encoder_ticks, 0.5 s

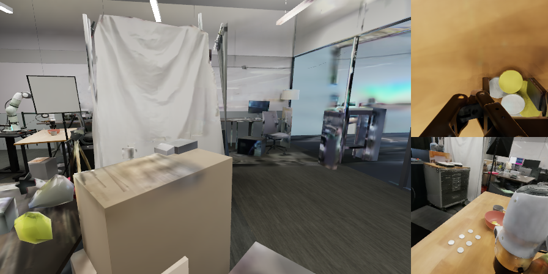R joints 29 29 -3 -134 3 163 23, 458 219 14, 0 0 -100, -1 100 0, 46. Camera 2899 -3476 615, 7 98 -20, 100 -7 0
2379,2381,2010,527,2081,3905,2310,46

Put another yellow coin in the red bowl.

2387,2364,2006,513,2079,3902,2315,0
